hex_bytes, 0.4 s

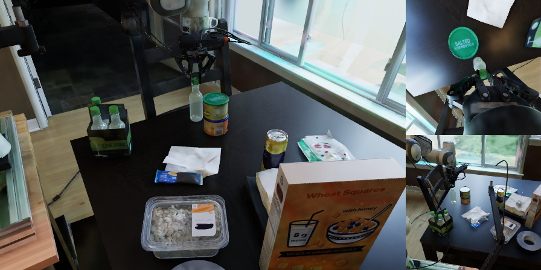R -26 440 943, 0 100 0, -99 0 -16, 25. Camera 602, 0 58 81, 100 0 0

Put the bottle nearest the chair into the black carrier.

8BCA3F57680C7FC7FDFDB
